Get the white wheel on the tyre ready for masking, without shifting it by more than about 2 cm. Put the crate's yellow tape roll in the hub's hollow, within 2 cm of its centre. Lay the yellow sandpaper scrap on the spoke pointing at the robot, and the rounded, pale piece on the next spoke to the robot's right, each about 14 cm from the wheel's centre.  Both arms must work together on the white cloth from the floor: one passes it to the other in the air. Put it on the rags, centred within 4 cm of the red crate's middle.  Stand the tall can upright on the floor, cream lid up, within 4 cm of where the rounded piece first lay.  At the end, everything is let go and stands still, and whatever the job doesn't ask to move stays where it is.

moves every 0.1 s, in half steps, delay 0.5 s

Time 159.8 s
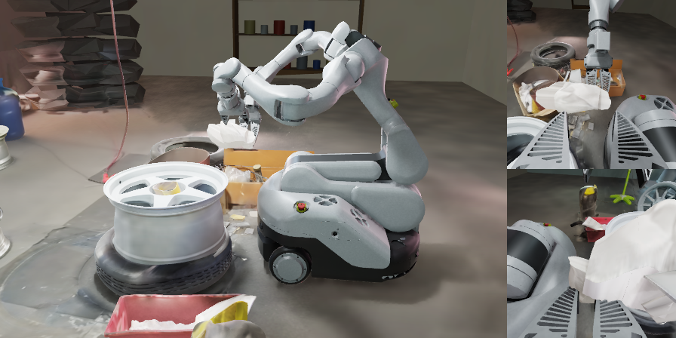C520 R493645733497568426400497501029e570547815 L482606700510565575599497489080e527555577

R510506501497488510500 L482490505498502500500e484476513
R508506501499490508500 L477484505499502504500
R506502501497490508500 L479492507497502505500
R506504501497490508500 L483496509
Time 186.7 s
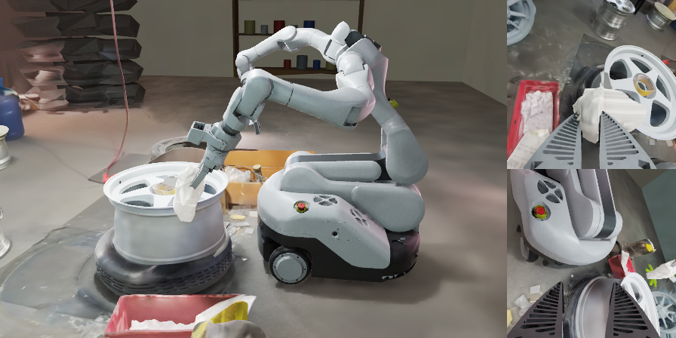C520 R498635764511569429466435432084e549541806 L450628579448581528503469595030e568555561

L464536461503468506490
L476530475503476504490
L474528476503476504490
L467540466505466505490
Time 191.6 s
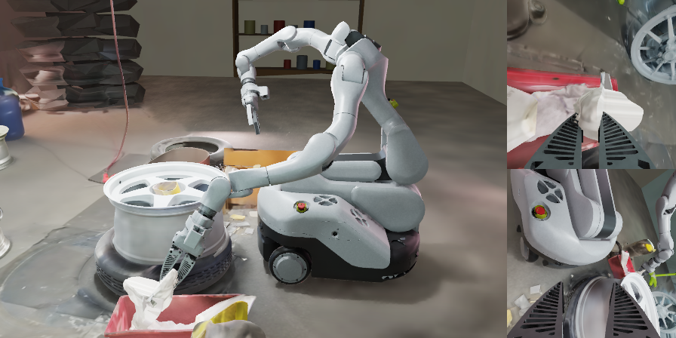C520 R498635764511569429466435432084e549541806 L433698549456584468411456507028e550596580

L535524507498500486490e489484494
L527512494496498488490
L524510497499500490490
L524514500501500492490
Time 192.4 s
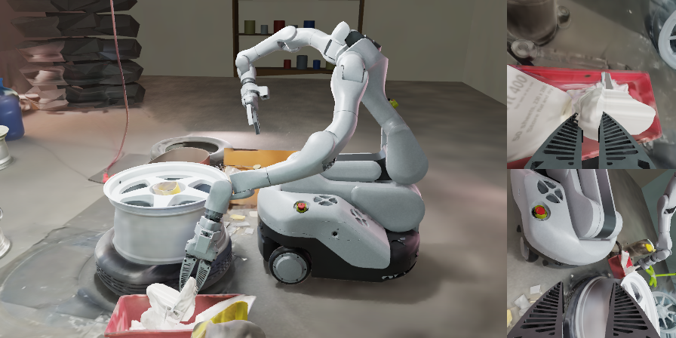C520 R498635764511569429466435432084e549541806 L445706549470589466405471508028e548594579

L503496492
L503500495498500498490
L507508503499502496490
L508508501499500494490
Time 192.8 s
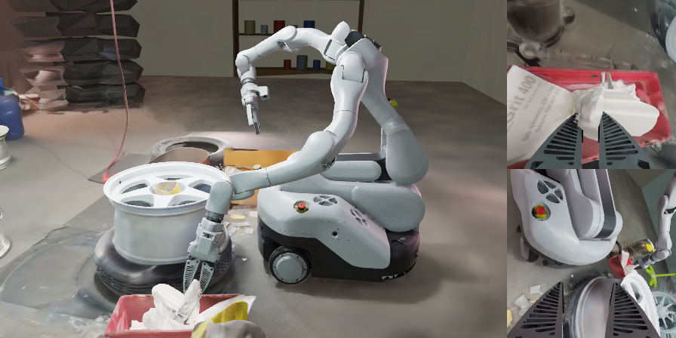C520 R498635764511569429466435432084e549541806 L449709551475591467403477508028e547593579

L512508502499500494490
L507506505e490486497
L505504503e491486495
L491490493
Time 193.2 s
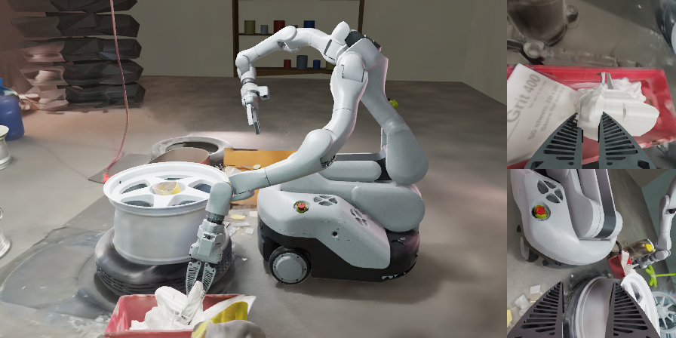C520 R498635764511569429466435432084e549541806 L450709549476591466403478508028e546592579

L494494499
hold
hold
hold
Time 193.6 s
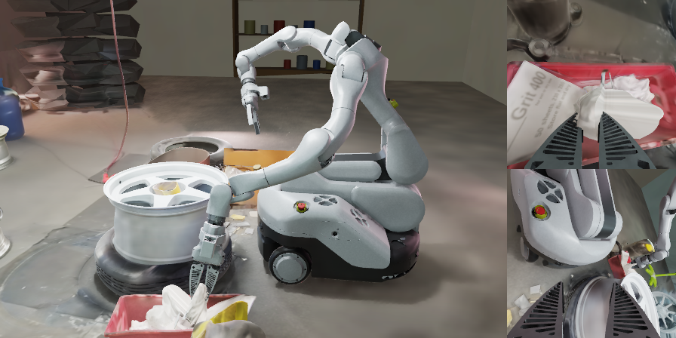C520 R498635764511569429466435432084e549541806 L452711550479591465402481509027e544591579

L500502502
L500506502
L502508502
L506510501
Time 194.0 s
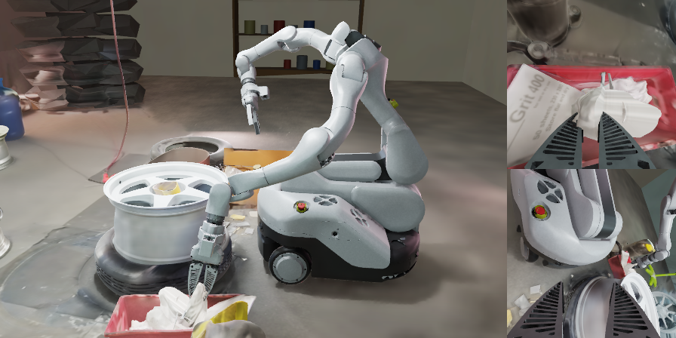C520 R498635764511569429466435432084e549541806 L451711550479591465402480509027e544590579

L506510501502500500540
L506508501502500498540e494492499
L508508499500500498531e494492499
L499496492498500500509
L501498496
hold
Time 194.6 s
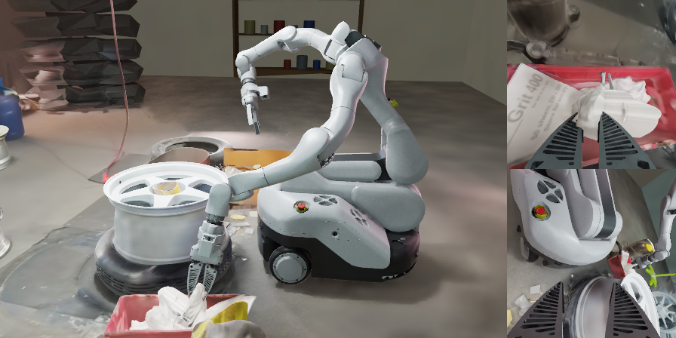C520 R498635764511569429466435432084e549541806 L451712550478592466402480508050e544590579

L504504501
L504504501
L507478509
L511454517
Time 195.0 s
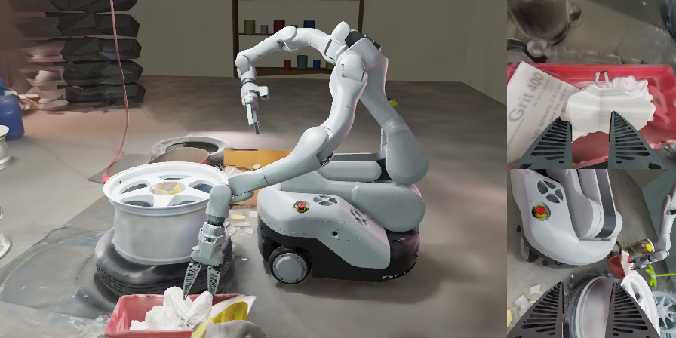C520 R498635764511569429466435432084e549541806 L451711550478591466402480508068e543590579

L514444516500500500507
L519446517500500500507
L520446513498500500507e514448470
L522448513498502500500e509436468
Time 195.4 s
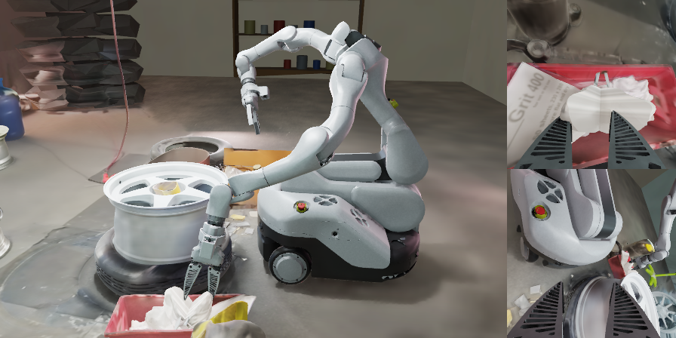C520 R498635764511569429466435432084e549541806 L452709552478592466402480509068e545588577

L516434496499506506507
L519436493499510510506
L538448482499516510516
L547454479501520510514
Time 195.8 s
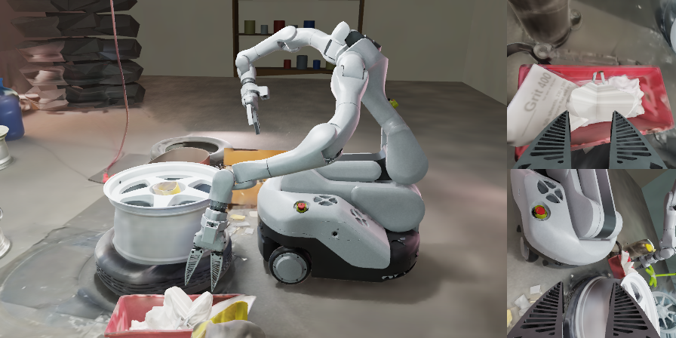C520 R498635764511569429466435432084e549541806 L456698556479592467402481509076e550580571

L562458467499524510520
L577466471499530510515e647488466
L596466468504536514521e696518461
L617458444504538516514e718514468
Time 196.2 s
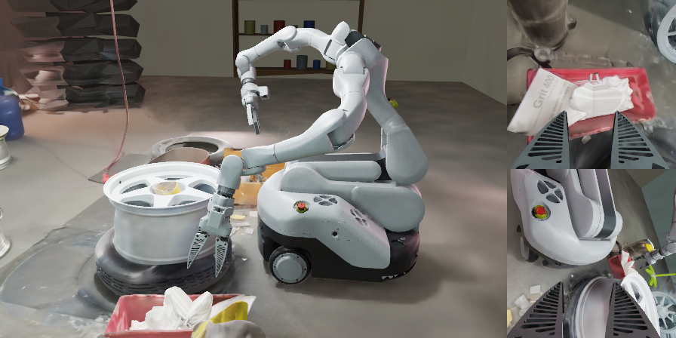C520 R498635764511569429466435432084e549541806 L457685557469590471405472514087e555568566

L611476433501524508508e665502482
L596506450498508498500e592494495
L549520487
L508508503
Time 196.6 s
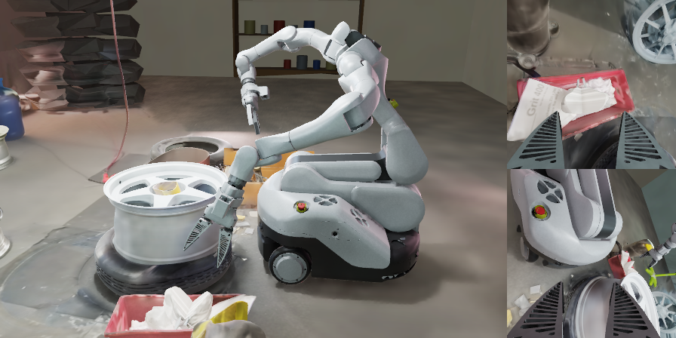C520 R498635764511569429466435432084e549541806 L457674557454586478412460528112e569558562

hold
hold
R499506494e500504500
R495520481495498505500e500514500
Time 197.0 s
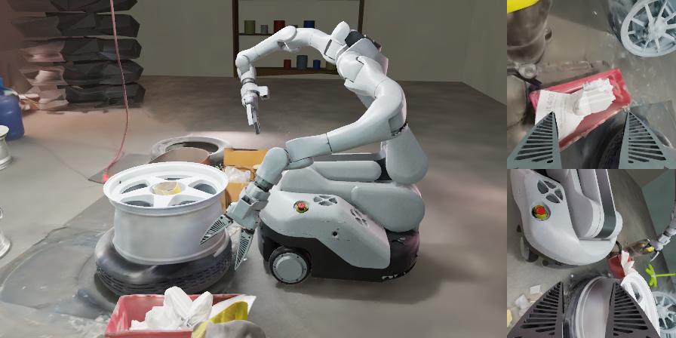C520 R498635764511569429466435432084e549541806 L471671549449584483417457537118e590560559

R490540457489498508500e500532502
R484560434486498512500e502548502
R476578421484502514500e507560503
R465590412482508517500e513572504
R453598412485518518500e519580503
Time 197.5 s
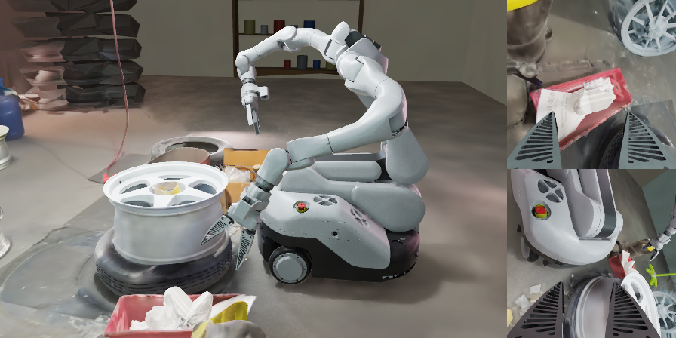C520 R497636763511569428467435432084e549543806 L471671549449584483417457536118e590560559

R440604420486528516500e529584504
R428608438490540512500e535586501
R424618465495550505500e545586502
R430628502499558496500e553582500
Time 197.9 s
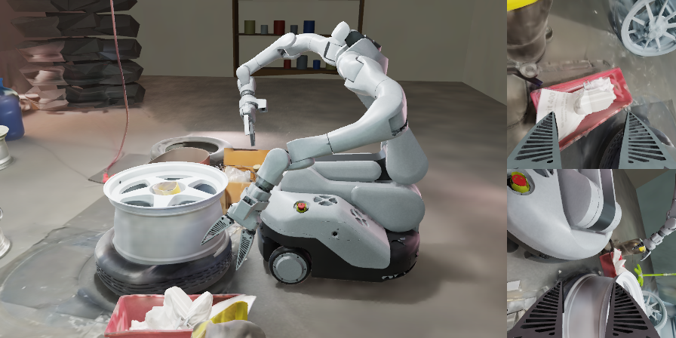C520 R490649747502561421474424441084e550553807 L471671549449584483417457536118e590560559

R447642540504564485500e559576499
R476658572508566473500e563566501
R512666597511566464500e565558501
R554670609512564456500e567548502
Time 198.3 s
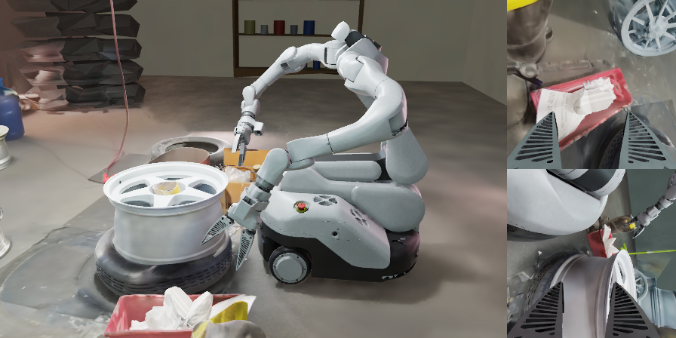C520 R470670735469554421466417456084e558570807 L471671549449584483417457536118e590560559

R591666612511560452500e565540501
R616650602509552452500e559532499
R630628586507544452500e551524501
R625602566504536459500e542516500
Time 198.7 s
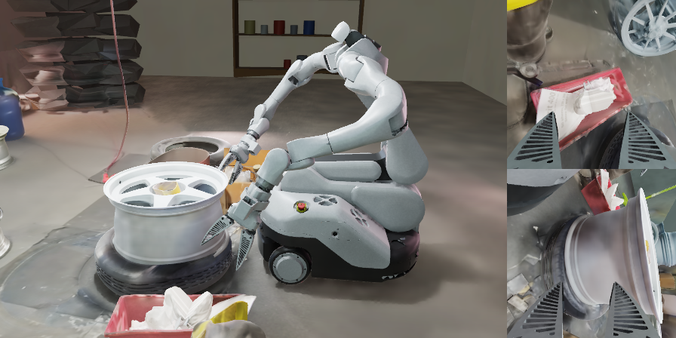C520 R463695748449563441439425473084e567581807 L471671549449584483417457536118e590560559

R602574546502526469500e530512500
R566544525501514482500e518508499
R527518508501506492500e508502501
R508506501
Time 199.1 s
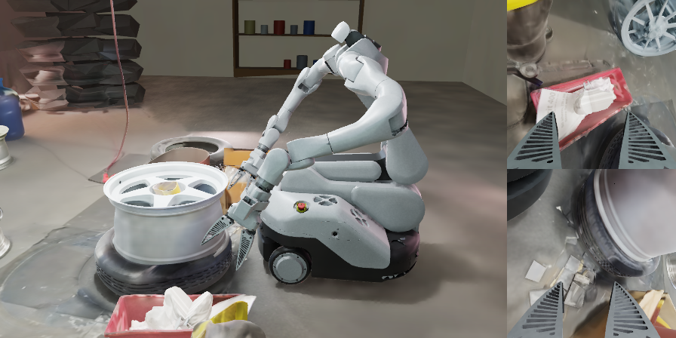C520 R486726770457584466411454500084e579588807 L471671549449584483417457536118e590560559

hold
hold
hold
R494502503500504500500e500502498
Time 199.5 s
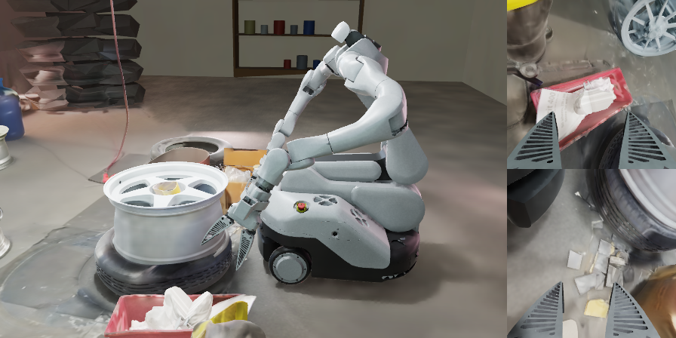C520 R497733775464588471407464508084e582590807 L471671549449584483417457536118e590560559

R473502512498514500500e499512494
R451506525496528503500e496522486
R441514539494540501500e495534479
R439520549490552499500e496544470
R452532560488562498500e501550464
R479546566485568492500e506554459
